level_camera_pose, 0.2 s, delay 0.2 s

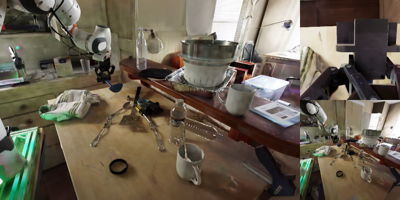R -306 376 1064, -14 97 22, 85 0 53, 46. Camera 474, 1 45 89, 100 -1 0
R423594516486597522585500553046

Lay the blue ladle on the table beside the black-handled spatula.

R424603516486597522585500553006
